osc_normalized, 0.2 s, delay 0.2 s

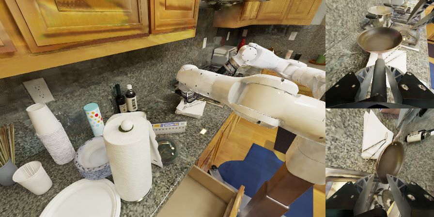R 555 -232 161, 57 25 -78, 72 30 62, 31. L 607 -37 139, 27 -66 -71, -93 -37 0, 24. Camera 290 682 580, 48 -67 -57, -81 -58 0

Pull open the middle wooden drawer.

[-0.136, 0.036, -0.022, 0.316, 0.008, -0.061, -0.10, -0.085, -0.086, 0.000, -0.025, 0.000, 0.007, 1.00]
